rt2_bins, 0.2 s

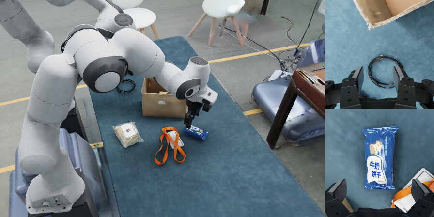R 586 -117 84, 0 0 -100, -72 -70 0, 85. L 395 209 182, 12 27 -96, -74 -62 -27, 40. Camera 207 -906 1020, 20 68 -70, 96 -29 0

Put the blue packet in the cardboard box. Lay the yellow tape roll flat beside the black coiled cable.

0 128 128 128 128 128 128 1 136 123 139 125 138 102 128
